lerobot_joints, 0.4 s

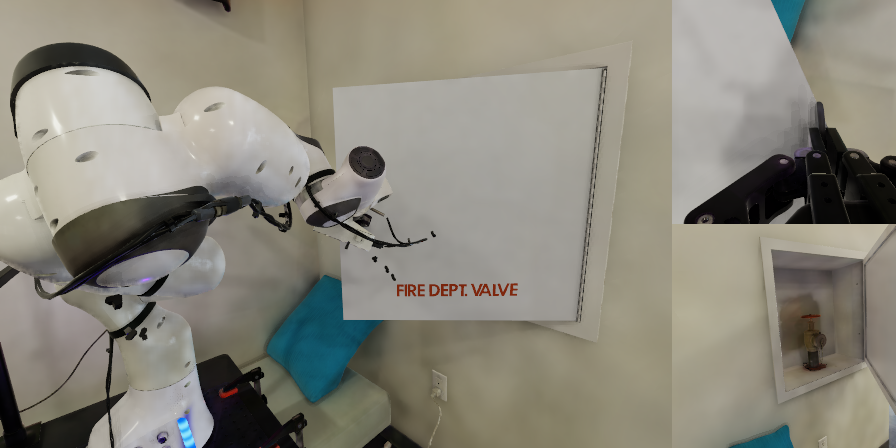R joints -116 60 108 -153 -3 156 -43, 493 82 341, 42 76 -50, -68 63 38, 8. Camera -68 -633 526, 59 78 -20, 79 -61 -5
{"j1.pos": -115.7, "j2.pos": 59.9, "j3.pos": 108.4, "j4.pos": -153.2, "j5.pos": -2.6, "j6.pos": 155.8, "j7.pos": -42.7, "grip.pos": 9}

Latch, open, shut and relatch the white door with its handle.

{"j1.pos": -102.0, "j2.pos": 48.1, "j3.pos": 106.9, "j4.pos": -149.1, "j5.pos": 1.1, "j6.pos": 170.3, "j7.pos": -36.5, "grip.pos": 0}
